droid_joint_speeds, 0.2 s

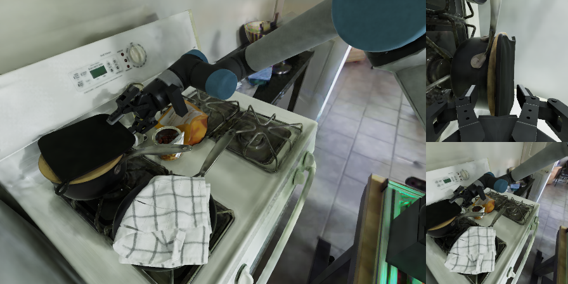R joints -186 -41 79 -127 -15 178, 762 292 139, 10 96 -26, 3 26 97, 55. Camera 324 506 510, 41 -58 -70, -81 -58 1

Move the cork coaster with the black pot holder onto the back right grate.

[0.01, 0.01, 0.00, -0.05, 0.00, 0.04, 0.36]
